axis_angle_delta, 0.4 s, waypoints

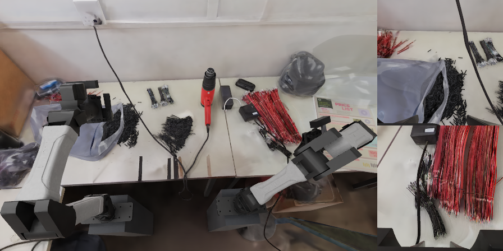R 201 -556 69, 46 40 -79, 38 -89 -23, 38. L 331 270 216, 71 0 -70, 1 -100 1, 74. Camera -109 -43 877, 50 -3 -87, -6 -100 1

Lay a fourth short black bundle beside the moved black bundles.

right position: 0.5 -0.7 -2.5; rotation: -0.15 -0.11 0.98 9.8; gripper: 4.0
left position: 0.0 0.0 0.0
